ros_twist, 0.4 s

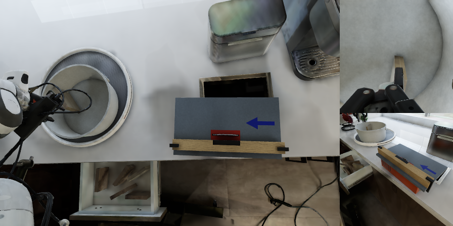R 551 372 184, -4 -1 -100, -78 63 2, 53. Camera 456 -173 881, 17 17 -97, 9 -98 -16

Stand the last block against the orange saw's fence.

twist: {linear: {x: 0.045, y: 0.025, z: -0.009}, angular: {x: -0.04, y: 0.00, z: -0.12}}
gripper: {position: 0.052}
